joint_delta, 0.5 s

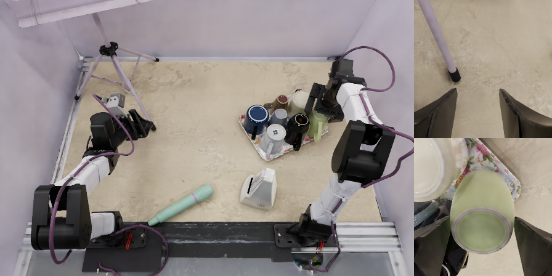R joints -12 107 87 -47 4 8, 400 -393 99, 34 -13 -93, -36 -93 0, 73. L joints 1 73 29 21 22 -20, 356 232 118, 84 -37 -39, -18 -87 46, 47. Camera -152 18 966, 47 -1 -88, 0 -100 0

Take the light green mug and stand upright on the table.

R480501691266430481459 L484512549463581407499
